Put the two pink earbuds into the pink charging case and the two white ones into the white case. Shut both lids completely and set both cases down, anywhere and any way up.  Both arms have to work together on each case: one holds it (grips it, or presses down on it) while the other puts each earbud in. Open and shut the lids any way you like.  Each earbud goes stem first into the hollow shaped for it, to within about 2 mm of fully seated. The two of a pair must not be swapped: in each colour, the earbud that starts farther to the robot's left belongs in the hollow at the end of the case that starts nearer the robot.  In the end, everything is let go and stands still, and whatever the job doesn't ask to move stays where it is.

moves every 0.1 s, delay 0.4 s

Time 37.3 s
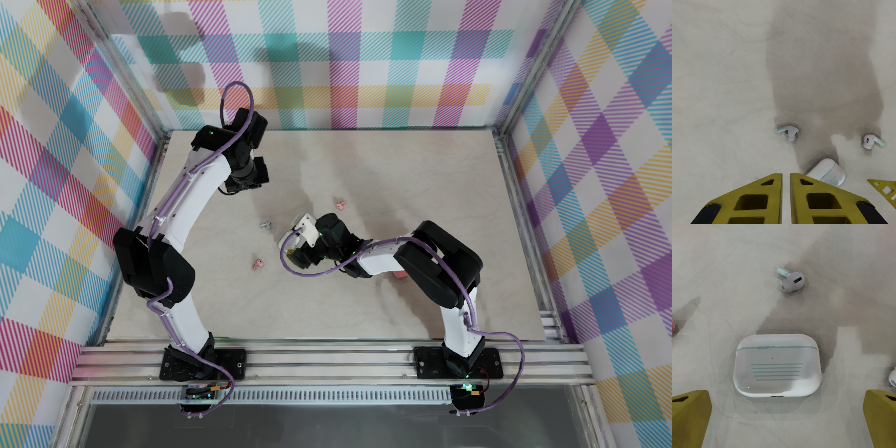C560 R471726369430555544554501584076 L446685388491593535598501521003

L501503501
L501503501
L501503501
L501503501
L501503501
L501503501
L501503501
L501502501
L501502501
L501502501
R497502501 L501502501
R493503502 L501502501
R488506504
R483507504
R484509503
R487510502
R491510502
R492510504
R492506504
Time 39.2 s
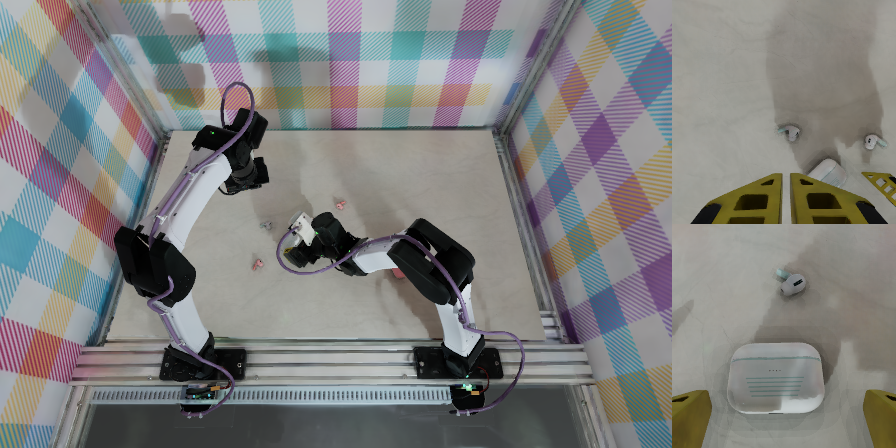C560 R467729371429556544553501584076 L446686388491593535598501521003

R492503503
R493500502
R494498501
R495498501502499501495
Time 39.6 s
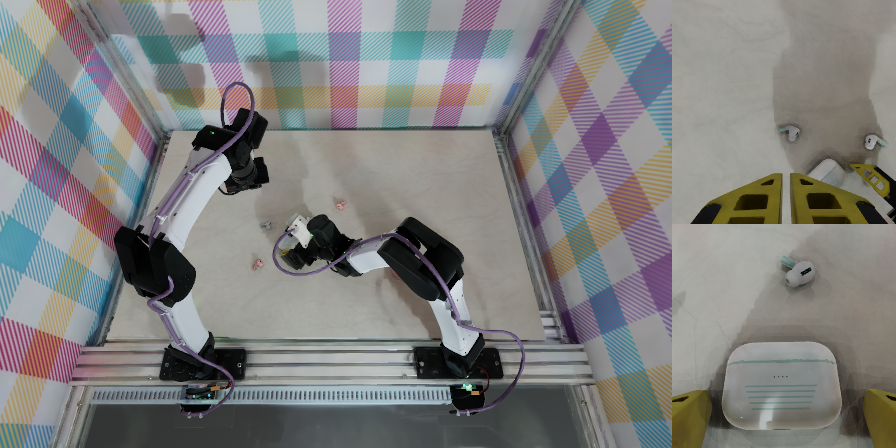C560 R466734371430557543553502585076 L446686388491593535598501521003

R496499500501499501495
R496499500501499501495
R496499500
R497499500
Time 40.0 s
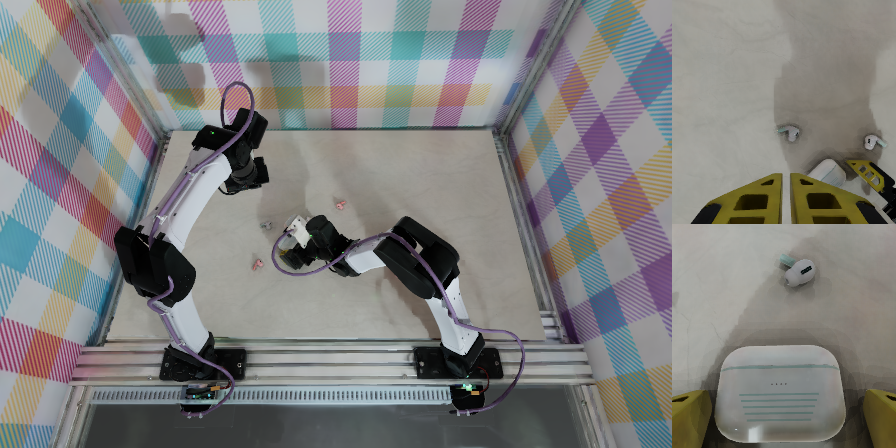C560 R465734372430557543554502584074 L446686388491593535598501521003

R498499499
R498499499
hold
hold
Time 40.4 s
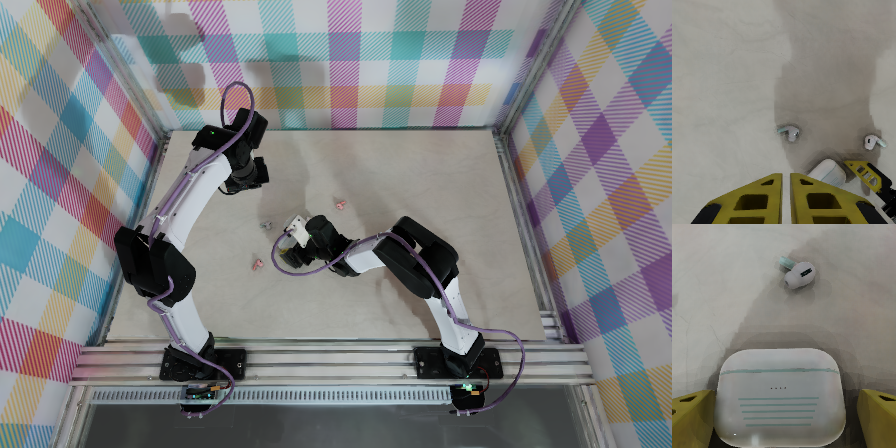C560 R465734372429556544554502584070 L446686388491593535598501521003

hold
hold
hold
hold
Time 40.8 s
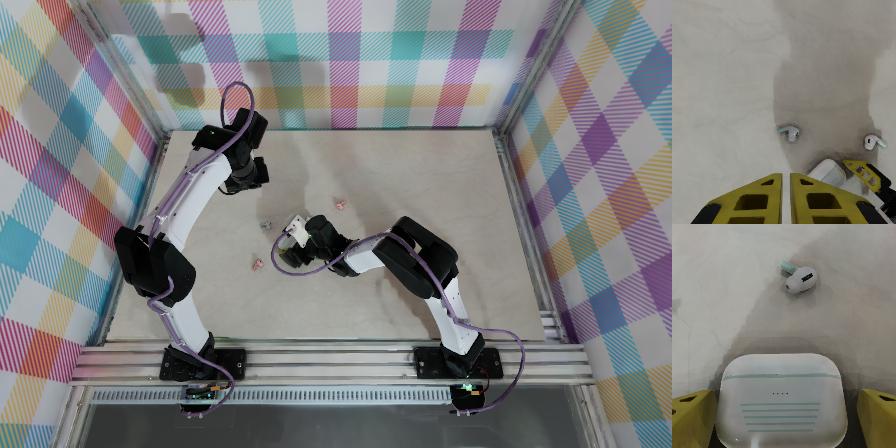C560 R464734372429555544553502585070 L446686388491593535598501521003

R501500500500500499460
R501500500500500499460
R500500500500500499460
R500500499500500499460
R500501499500500499460
R501501499
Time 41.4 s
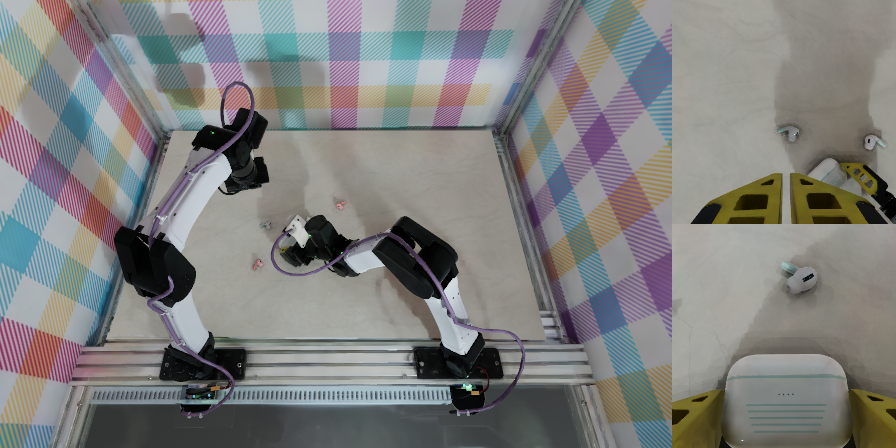C560 R464734372429555544553502585060 L446686388491593535598501521003

R501501499
R502501500
hold
hold
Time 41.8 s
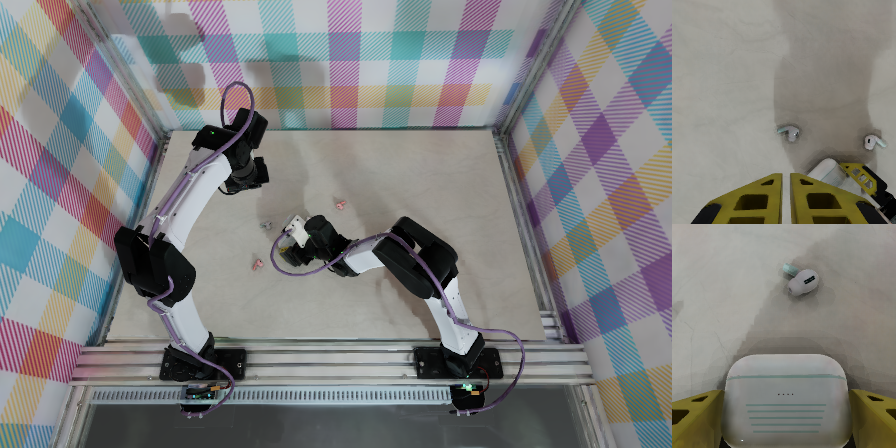C560 R464733372429555544553501585060 L446686388491593535598501521003

hold
R501496500
R501492500
R500482501502501500490
R499471502504502501490
R495461506511506504490
R490451511518509507490
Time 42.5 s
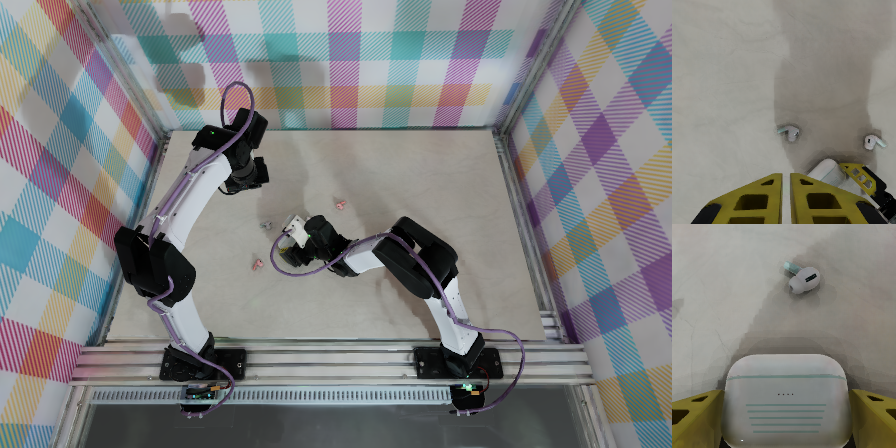C560 R464734372429556543553501585060 L446686388491593535598501521003

R482445519527515513490 L500502498
R477440526535520518490 L500504497
R473436534539527524490 L500511496
R473442538540533528490 L500517495
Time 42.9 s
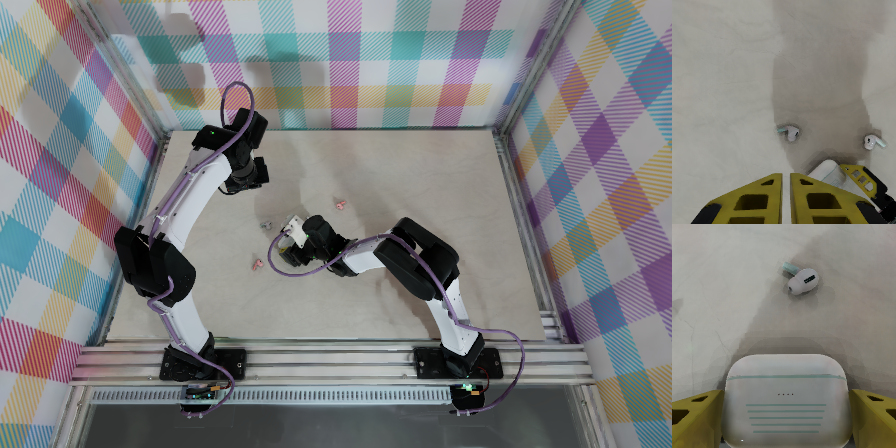C560 R463732372432556547555497583060 L446686388491593535598501521003

R479447538535537531490 L499522494
R486445535530539533490 L499519495
R495445530523535532490 L500512497504500499500
R502449524517531531490 L500505498505500499500
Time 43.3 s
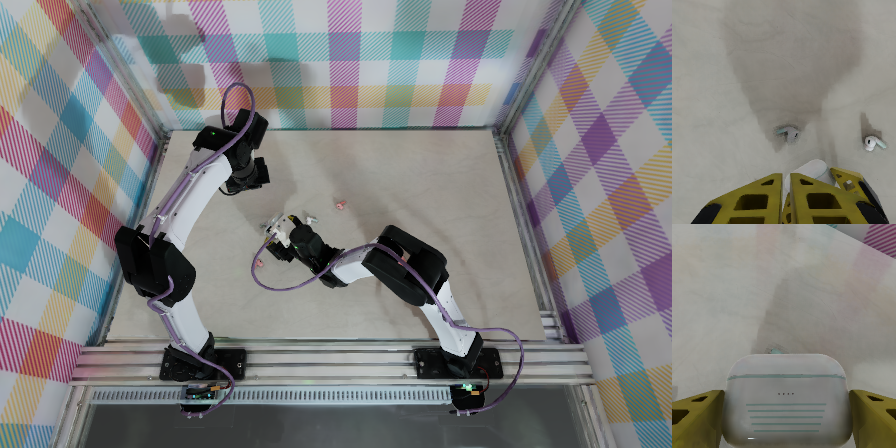C560 R452720378436527572570479569060 L446689388491594533598502521003

R509463517510523524490 L500496499506500498500
R511479511506517517490 L500491498505500499500
R511493505502511509490 L499490497504500499500
R508501502501506505490 L499491496504500499500
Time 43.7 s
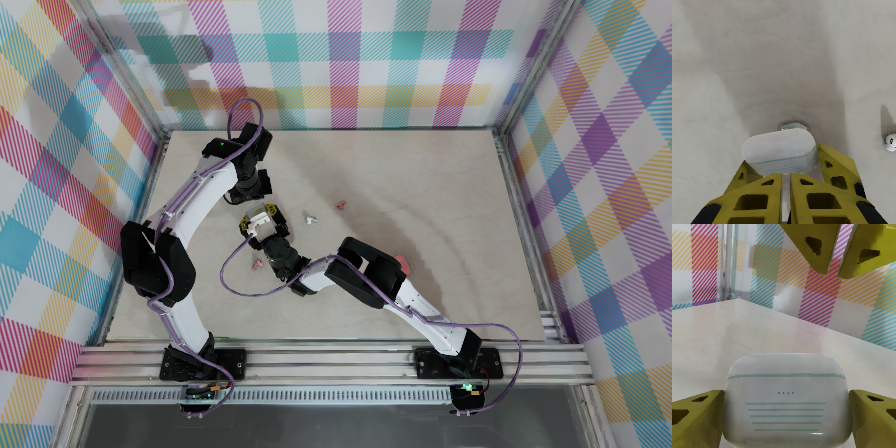C560 R443708388460490591591486538060 L446698387490595530598504521003

R505504499500503503490 L499491495503500499500
R503504499 L498491495503500499500
R502504498 L498492495
R501504498 L499496497
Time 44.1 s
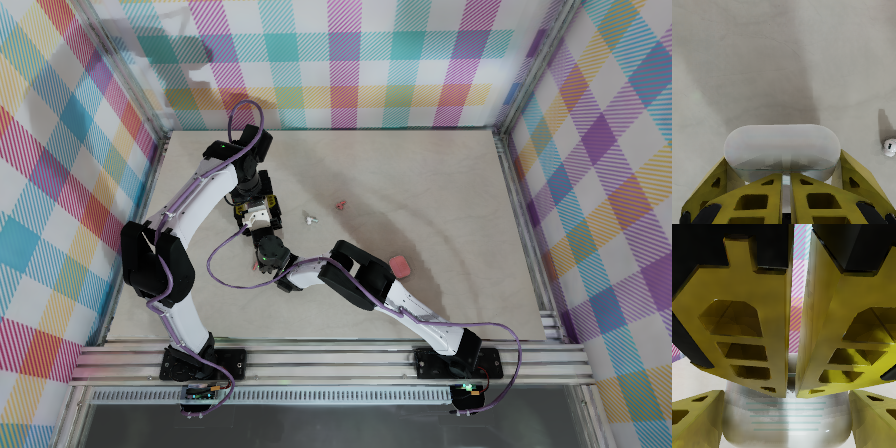C560 R445701391475481595597496525060 L446698388490594532598503521003

R501504498
R500502499 L500504500
L500503500
L500502500
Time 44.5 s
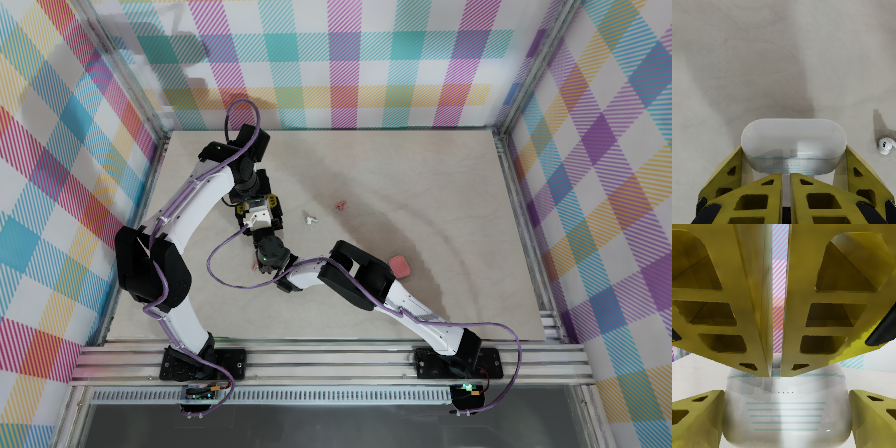C560 R445701391476481595597497524060 L445695387491593535598501521003

hold
hold
hold
hold
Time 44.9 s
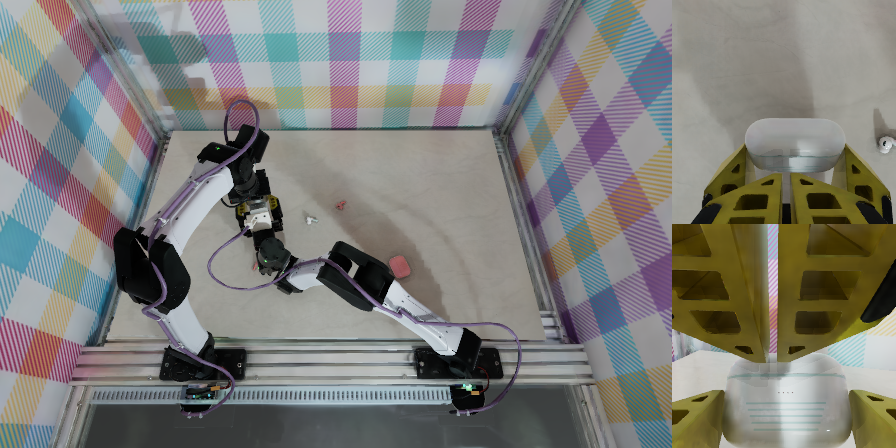C560 R445702391476480595597498524060 L445695387491593535598501521003

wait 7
L501503501
L501505502
L501508503501500500500
L502512505502501500500
L502514505
L502512508503501499500
L502508508504501499500
L502507507503501499500
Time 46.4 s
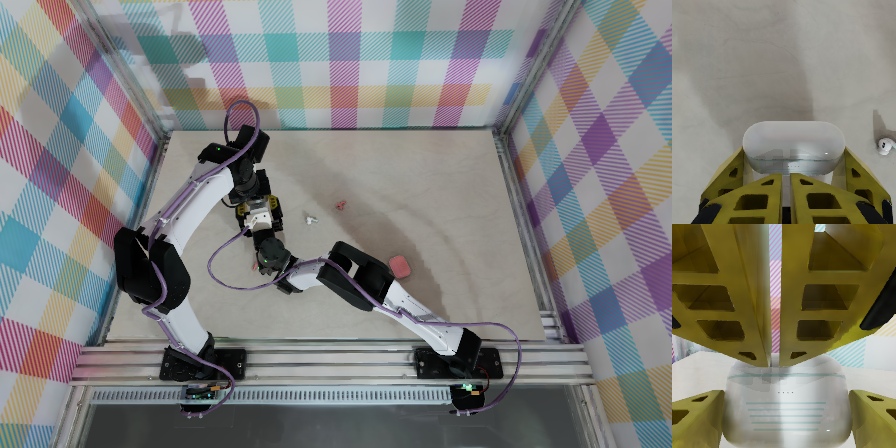C560 R445702391477480595597498524060 L445697387491593535598501521003

R500497500 L501503506503501499500
R500494500 L501501506
R500494499 L501500505
R500493499 L501500505
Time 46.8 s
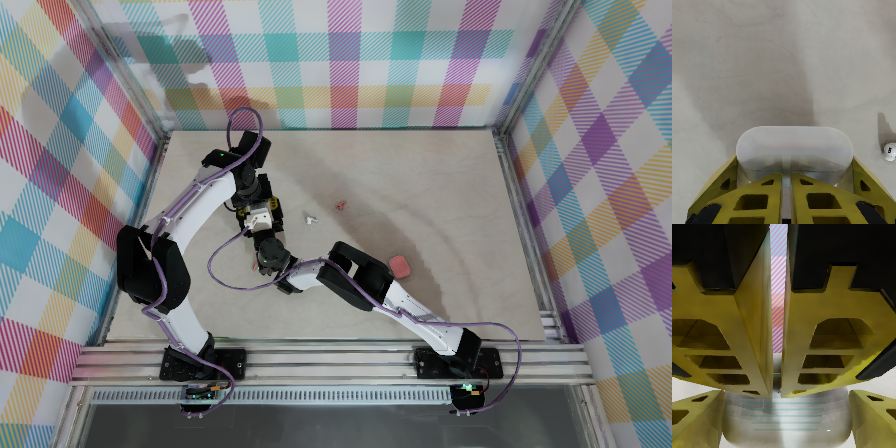C560 R446704391477482596597497522060 L446701388492593536598500521003

R499493499 L501500505
R499493499 L501500505
R499494499 L501500504
R499494498 L501500503
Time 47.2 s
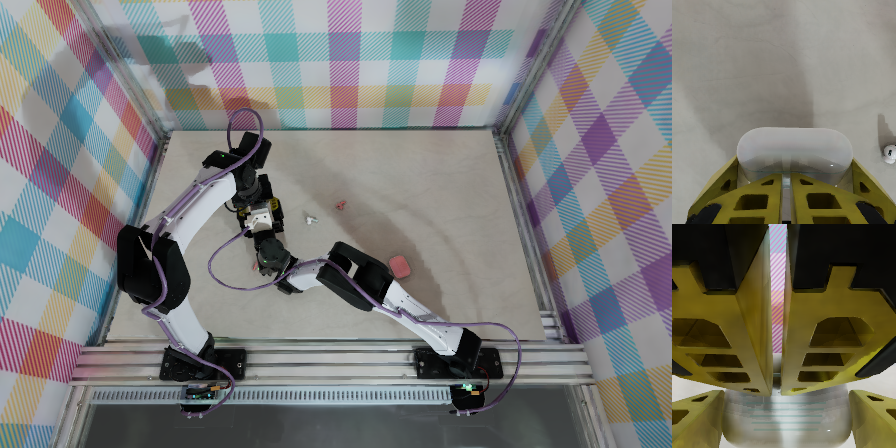C560 R446704391478482596597497522060 L446701388492593537598500521003

R498493497
R498493497
R498493497
R498493497 L500500501
R498493497 L500499502
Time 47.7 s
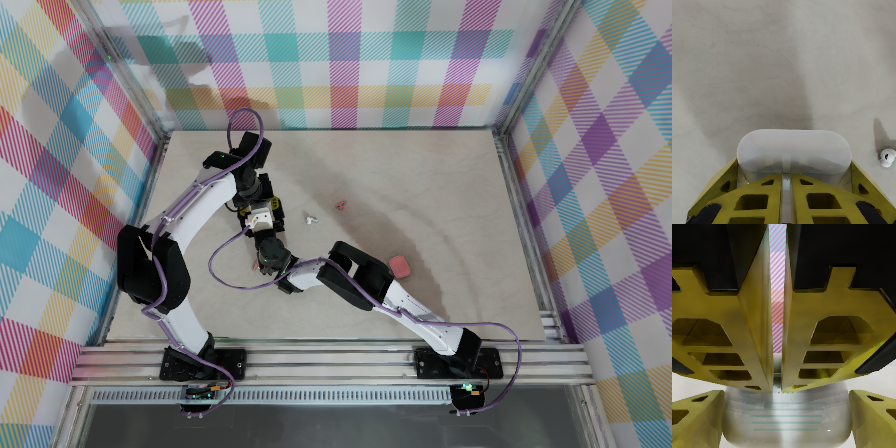C560 R446704392478482596598497522060 L446701389493592538598499521003

R498494497 L500498504
R498494498 L500496505
R499494498 L500495507
R499494498 L499494508
R499494498 L499493510
R498495498 L498494512
R498497498 L497496512
R498499499 L496500512
L497504510497501501500
L497506509496501501500
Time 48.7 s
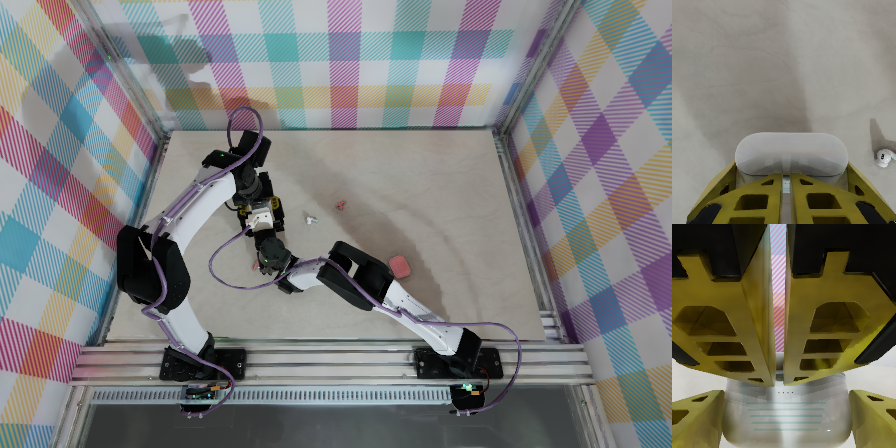C560 R446703391478481596598498522060 L447699390494591540598498520003

R501501502 L498506507496501501500
R504504506499503497490 L497503508497501501500
R506506508498504496490 L497498507
R506505508498504497490 L497498506
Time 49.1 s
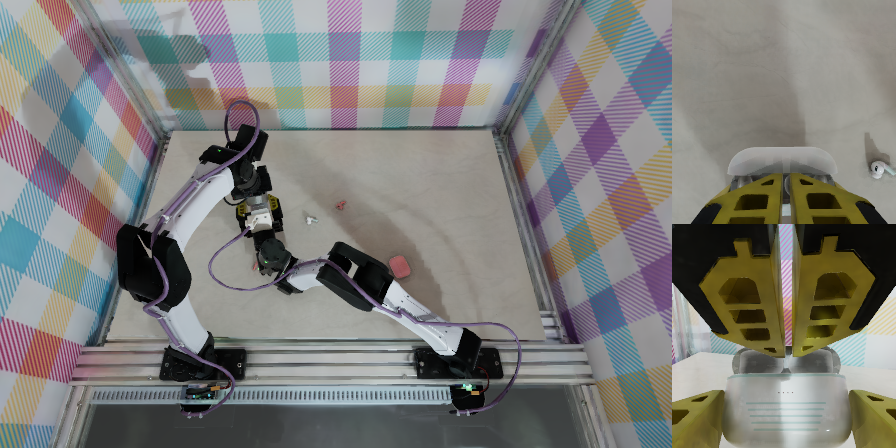C560 R445702390475478594597500525060 L446698393493591541598498520003

R505505507498503497490 L498499504
R504505506498503497490 L498499503
R504505505498503497490 L498499503
R504504505498503498490 L498500501
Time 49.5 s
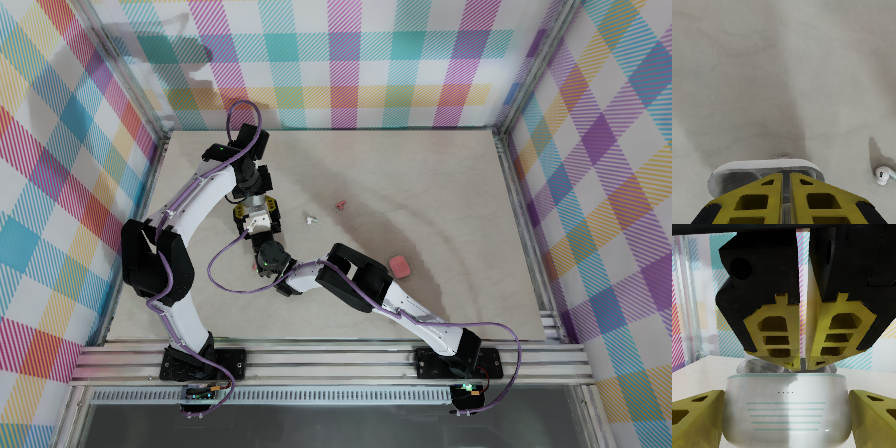C560 R444701389474478594597500526060 L446699395493591540598499520003

R504502504 L498501497497500501500
R503501502 L498503495497500501500
R502500501 L499503495497500501500
L499502496
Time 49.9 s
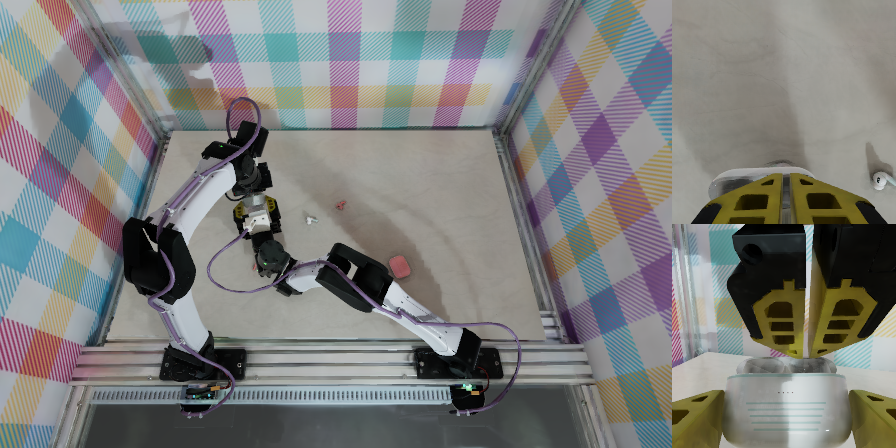C560 R444703389474480595597498526060 L446698397494591541598498520003

L500501498
hold
hold
hold
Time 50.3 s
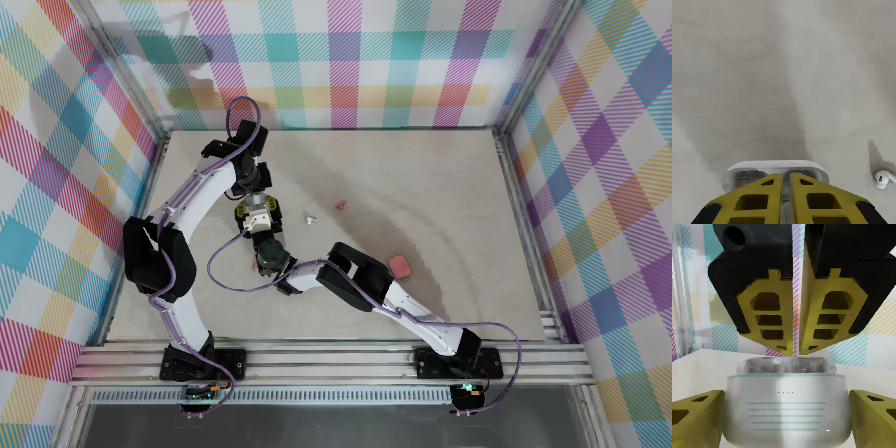C560 R445703390476481595597497524060 L445699396493592539598499520003

hold
L500496500
L500492499
L501483496
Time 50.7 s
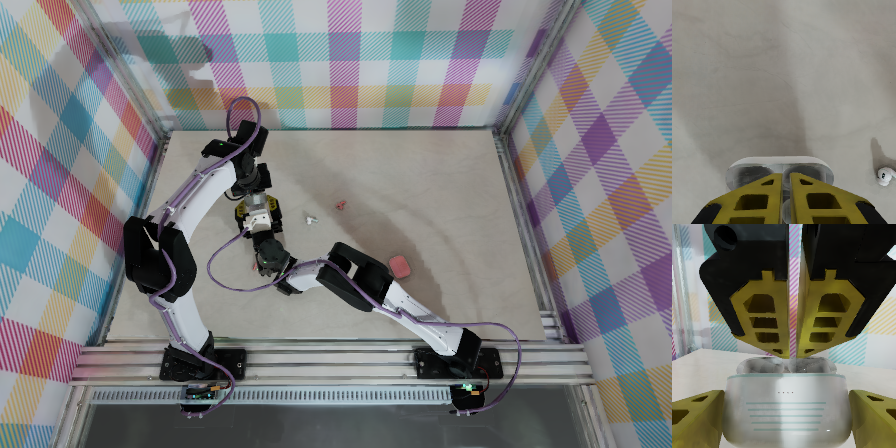C560 R445703390476481595597497524060 L445699395493592538598500520003

L501475493
R502499496 L502473492
R503499492500499500490 L502473490499501500500
R508500481499497498490 L501483490496505502505
R513503471497496496490 L502491489493509505505
R520505456496494495490 L503505490489517509506
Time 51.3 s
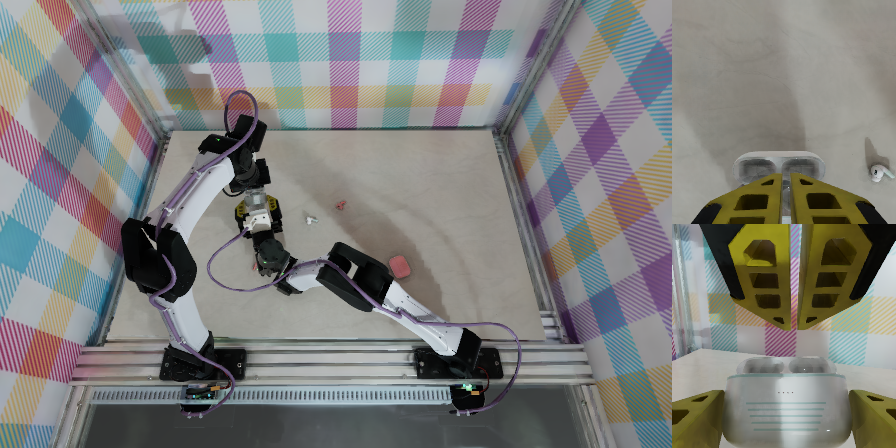C560 R445703390476481595597497524060 L445692396493592540598499520003

R520504442495492496490 L504517491485524512505
R524504428495490495490 L505532489481533514509
R527503422494489495490 L507540488478540515507
R529504427495490495490 L508546486476546514510
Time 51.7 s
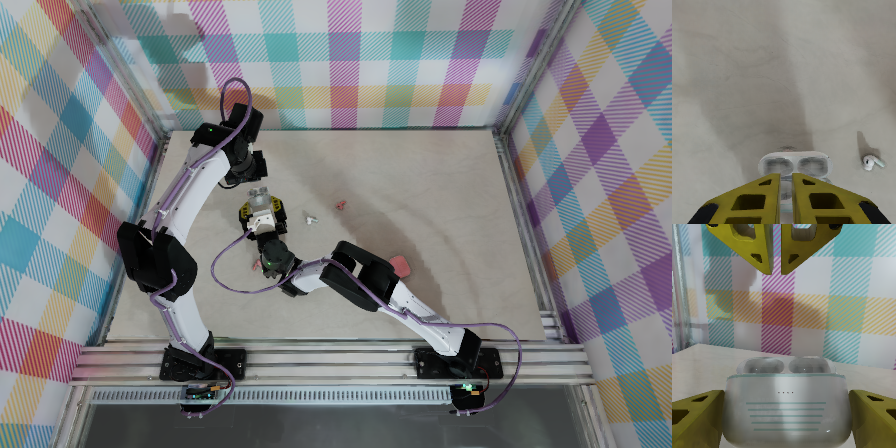C560 R450702385474485595597493525060 L445686395492592538599502514006

R529504434495492496490 L508548486476550513507
R525506448496494496490 L509549485475552510511
R523510457496496496490 L509549484475553508508
R517512471497497496490 L509547484475551505509
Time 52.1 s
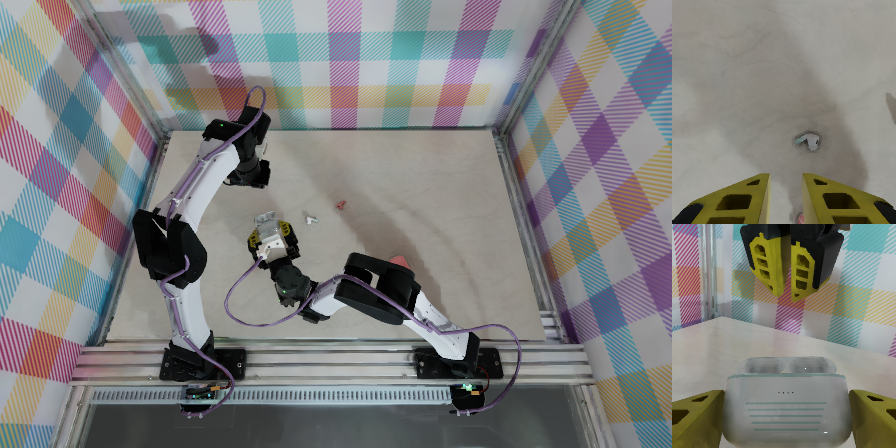C560 R457701361462493592592486537060 L446698394489597522597516480018

R514514479497498496490 L508543484476548503506
R510515488498500496490 L508534485479542501507
R508516493498500496490 L507528486481536500500
R505516494498500496490 L507518486485527499500
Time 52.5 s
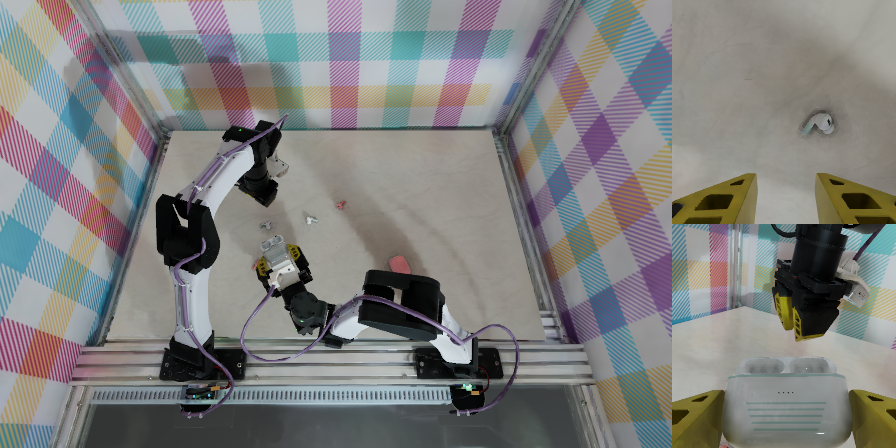C560 R462698346455496589589485544060 L447714392485599504574514434031

R505516495498500496490 L506513486488520499500
R505516495498500496490 L504506485490513500500
R505515495499499497490 L504503486492508500500
R504514495499499497490 L503502487493505500500
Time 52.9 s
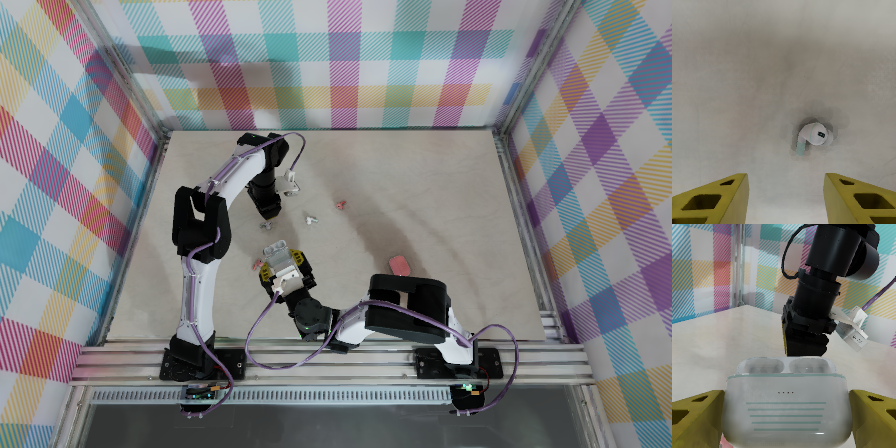C560 R463698345455496589589485544060 L448724391484598494546502411037

R502510497 L503503487494503500500
R500506498 L503503487494502500500
R500505499 L503503487494501500500
R500504500 L502503488494501500500
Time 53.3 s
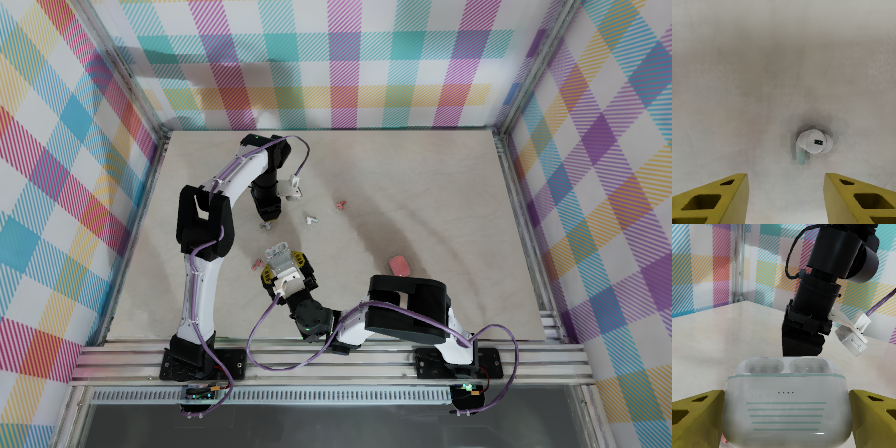C560 R465700344455498589588483544060 L448725391483598493538499407037

R500504500 L501503490496501501500
R500504500 L500502494
R500504500 L499501497
R500504500 L499501497
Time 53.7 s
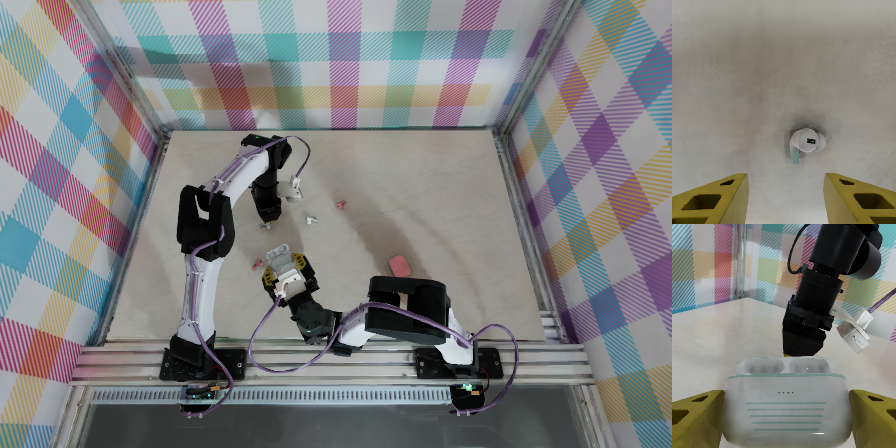C560 R465701343455499589588483544060 L449725389483598490536496407037

R500504500 L498501498
R500503500 L499501499
L499501499
hold
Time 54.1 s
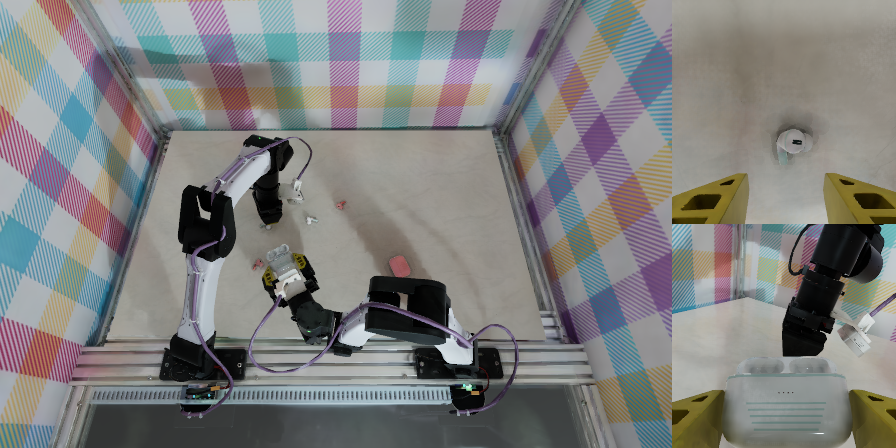C560 R465701343455499589588484544060 L449725388483598488536495407037

hold
hold
hold
hold
